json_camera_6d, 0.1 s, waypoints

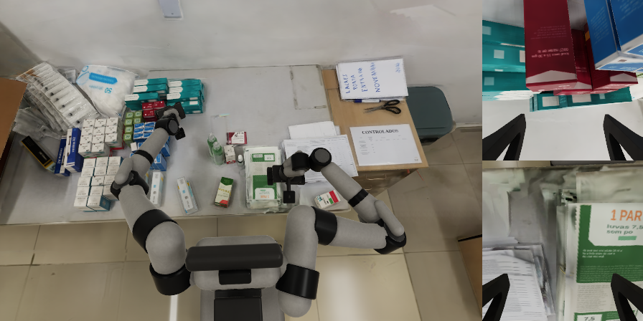R 164 82 1072, 0 40 92, -100 1 0, 89. L -324 -215 1211, -43 -31 85, -86 42 -29, 68. Camera 1161, -1 -40 -91
{"right": {"position": [0.164, 0.082, 1.072], "rotation": [0.008, 0.918, -0.395, -1.000, 0.008, -0.001], "gripper": 0.089}, "left": {"position": [-0.324, -0.215, 1.211], "rotation": [0.266, 0.856, 0.444, -0.863, 0.416, -0.286], "gripper": 0.068}}

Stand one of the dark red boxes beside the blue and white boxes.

{"right": {"position": [0.164, 0.082, 1.072], "rotation": [0.008, 0.918, -0.395, -1.000, 0.008, -0.002], "gripper": 0.089}, "left": {"position": [-0.324, -0.221, 1.219], "rotation": [0.264, 0.859, 0.438, -0.865, 0.412, -0.286], "gripper": 0.069}}
